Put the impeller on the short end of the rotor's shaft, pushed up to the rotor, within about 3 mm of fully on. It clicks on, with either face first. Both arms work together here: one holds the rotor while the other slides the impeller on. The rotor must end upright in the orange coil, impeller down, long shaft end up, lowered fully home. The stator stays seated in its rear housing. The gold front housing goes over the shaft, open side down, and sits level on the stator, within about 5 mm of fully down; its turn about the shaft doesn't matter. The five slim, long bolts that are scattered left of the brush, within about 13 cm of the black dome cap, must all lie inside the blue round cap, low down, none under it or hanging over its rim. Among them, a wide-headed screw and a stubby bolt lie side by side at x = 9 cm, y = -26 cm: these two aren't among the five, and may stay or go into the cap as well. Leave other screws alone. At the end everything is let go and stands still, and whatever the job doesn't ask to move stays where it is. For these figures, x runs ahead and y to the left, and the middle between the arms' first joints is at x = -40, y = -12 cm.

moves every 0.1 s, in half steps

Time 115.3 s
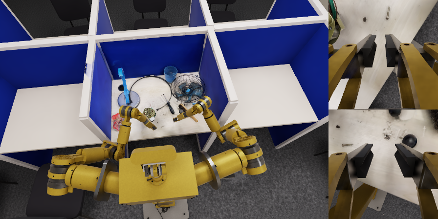C563 R518846404471593523589518541035e588799353 L477849391524596516559499419017e423788324

R506500503 L571512510504536500507
L558508507500526498500
L532502503500512498500
L506498501e489500513
Le485502511
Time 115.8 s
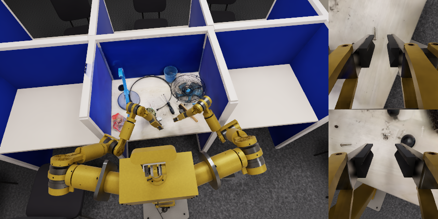C563 R518846404471593523589517541035e589799353 L487850392527595513546499411020e422784330

L495500506
hold
hold
hold
hold
L513518515
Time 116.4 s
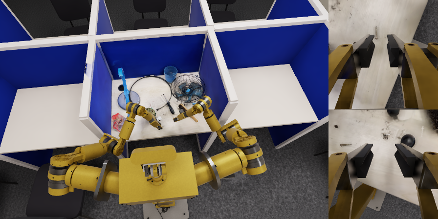C563 R518846404471593523589517541035e589799353 L487851393527595513546499411020e421784331

L525536530502502500500
L520542522
L513540513e484492525
L506532505e478496524
L493522507
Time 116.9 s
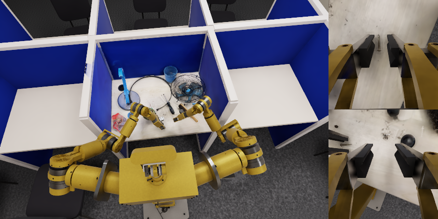C563 R518846404471593523589517541035e589799353 L491861397527595513545500411020e420781335

L496512502500502502479
L498504500500502500479
L500500500500500500490
hold
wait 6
L498474500
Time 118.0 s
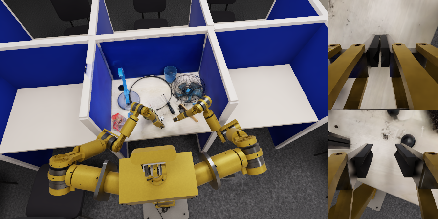C563 R518846404471593523589517541035e589799353 L490860398527595513545500410003e419782335

L496446500
L459446490500484502498
L420456479500468502498
L398472473500462504498
L388482472500460504498
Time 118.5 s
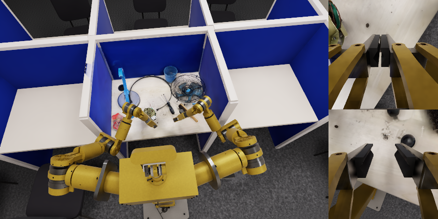C563 R518846404471593523589517541035e589799353 L473848393521596518565501424003e415788332

L386490490500460504498
L381496508497460506498e497524470
L386500536498466504498e510510483
L403506552496468500498
L404508566498470502498
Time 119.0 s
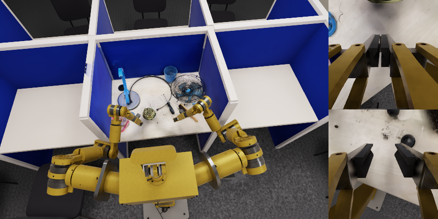C563 R518846404471593523589517541035e589799353 L444848400510597521586501449003e411793329

L403510574500472504498e500486528
L405508572500472504498e508478527
L418508563498472502498
L431506554498480502498
L444502545500484502498
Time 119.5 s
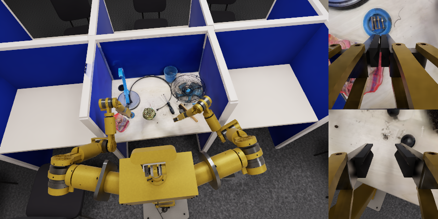C563 R518846404471593523589517541035e589799353 L422851416502598521595504470003e409789337

L470500525500492500498e511486511
L494498505e518490500
L506498499
hold
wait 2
L505510514
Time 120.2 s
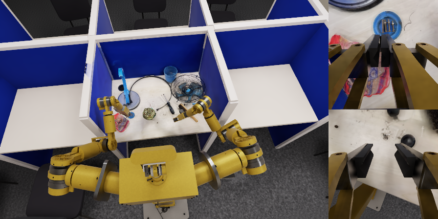C563 R518846404471593523589517541035e589799353 L419852419502598521596504472003e410787339

L509522531502498502498
L511526533
L511526531e517476514
L507522517e520484506
L508520501
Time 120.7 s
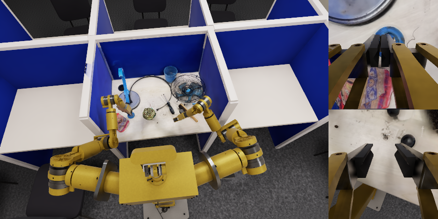C563 R518846404471593523589517541035e589799353 L421857427501597522596505473003e413784341

L504512498498500500514
L500504498498500500510
L500500500500500500507
hold
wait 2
L500476500
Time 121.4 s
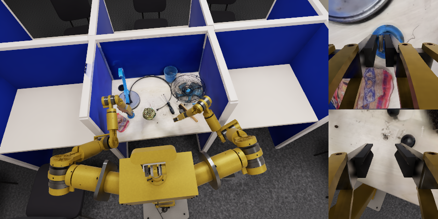C563 R518846404471593523589517541035e589799353 L421858426501598521596505473012e413783341

L500452500
L505438484502500500520
L511432465502500500520
L512448459502500500530
L512466457500500500520
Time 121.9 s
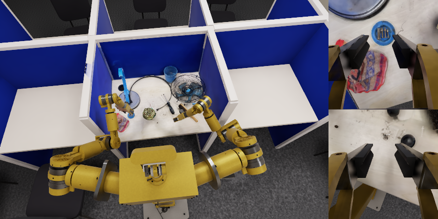C563 R518846404471593523589517541035e589799353 L422843419500598522596506473043e416782339

L508486475500500500512
L504496496
hold
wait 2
R497498512502502500500e494500499
R494492542504508500500e476494504
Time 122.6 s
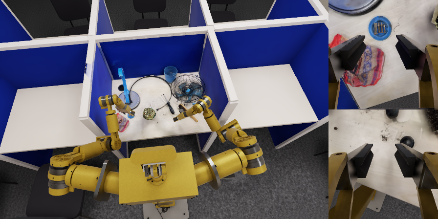C563 R518845407472593525590517540035e587798354 L423842417500598522596505473049e417783338

R492486574504512500500e451486510
R488484593502516498500e431476514
R486486595500516496500e412466516
R485488583499512494500e404458516
R481496561493508491500e401448511
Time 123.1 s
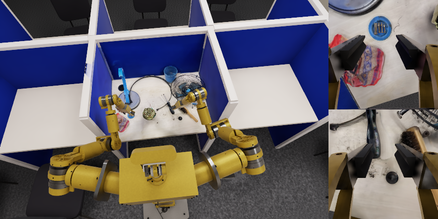C563 R518844430481594529595510528035e569791357 L423842417500598522596506473049e417783338

R475506534489502487500e401440509
R467508505487496487500e407438502
R463508485487488487500e420442497
R462506475487486489500e434448494
R466502475491488493500e450458496
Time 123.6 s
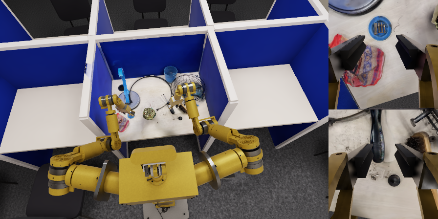C563 R512846431493598518594501534035e548777358 L423842417500598522596506473049e417783338

R475500482494490495500e470476495
R489500491e488490499
R494498497
hold
hold
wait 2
